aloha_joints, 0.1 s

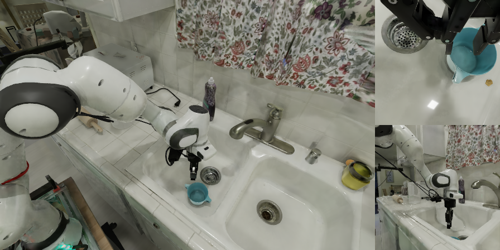R joints -13 24 -5 -119 -8 136 38, 522 -200 -69, -15 -10 -98, -76 -63 18, 34. Camera 187 -490 687, 51 50 -70, 70 -72 0
[-0.235, 0.425, -0.085, -2.078, -0.136, 2.378, 0.668, 0.38]

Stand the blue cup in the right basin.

[-0.233, 0.485, -0.099, -2.019, -0.143, 2.386, 0.701, 0.38]
